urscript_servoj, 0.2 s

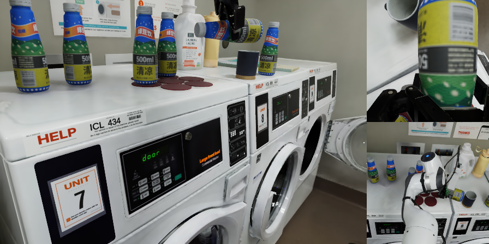R joints 3 10 -19 -81 -23 106 -72, 624 -266 158, 13 -48 -87, -83 42 -36, 64. Camera 202 432 145, 61 -72 -33, -75 -66 5
servoj([0.0499, 0.1690, -0.3320, -1.4168, -0.4012, 1.8455, -1.2652])
rq_move(62)

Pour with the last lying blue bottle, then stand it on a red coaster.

servoj([0.0024, 0.1872, -0.3609, -1.3974, -0.3622, 1.8800, -1.2989])
rq_move(182)
